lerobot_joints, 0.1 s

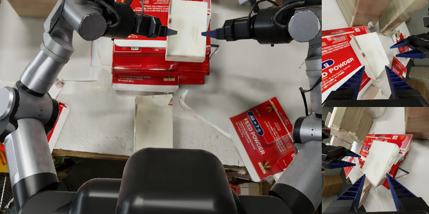R joints -60 -53 20 -75 -99 80 -88, 509 -140 208, 28 71 -64, 44 -69 -57, 65. L joints -69 41 -30 -78 88 70 73, 512 -11 206, 25 -72 -65, -46 -68 57, 64. Camera 137 -4 992, 18 1 -98, 3 -100 0
{"right_j1.pos": -60.0, "right_j2.pos": -53.5, "right_j3.pos": 19.6, "right_j4.pos": -74.9, "right_j5.pos": -98.9, "right_j6.pos": 79.8, "right_j7.pos": -88.0, "right_grip.pos": 63, "left_j1.pos": -68.8, "left_j2.pos": 40.6, "left_j3.pos": -30.4, "left_j4.pos": -77.6, "left_j5.pos": 88.2, "left_j6.pos": 70.0, "left_j7.pos": 73.3, "left_grip.pos": 62}

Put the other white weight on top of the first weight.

{"right_j1.pos": -59.5, "right_j2.pos": -50.4, "right_j3.pos": 21.0, "right_j4.pos": -71.4, "right_j5.pos": -97.1, "right_j6.pos": 77.7, "right_j7.pos": -90.8, "right_grip.pos": 62, "left_j1.pos": -67.9, "left_j2.pos": 37.6, "left_j3.pos": -31.5, "left_j4.pos": -73.0, "left_j5.pos": 87.0, "left_j6.pos": 67.9, "left_j7.pos": 76.7, "left_grip.pos": 62}
